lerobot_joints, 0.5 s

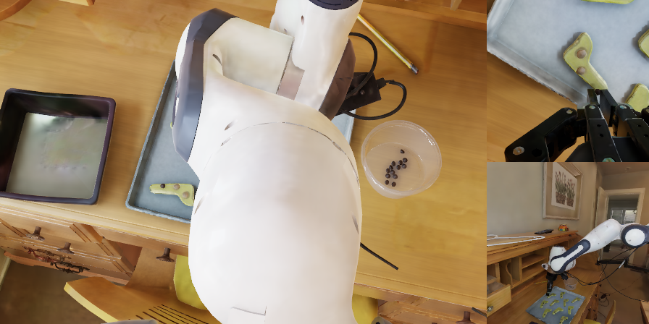R joints -3 51 -1 -81 12 142 -40, 763 -36 32, 17 10 -98, -48 88 0, 6. Camera 323 -14 843, 36 3 -93, 8 -100 0
{"j1.pos": -3.3, "j2.pos": 51.4, "j3.pos": -0.9, "j4.pos": -81.3, "j5.pos": 11.7, "j6.pos": 142.1, "j7.pos": -40.2, "grip.pos": 7}

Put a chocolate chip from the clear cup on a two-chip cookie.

{"j1.pos": -3.3, "j2.pos": 52.2, "j3.pos": -0.8, "j4.pos": -80.9, "j5.pos": 11.8, "j6.pos": 142.6, "j7.pos": -40.3, "grip.pos": 0}
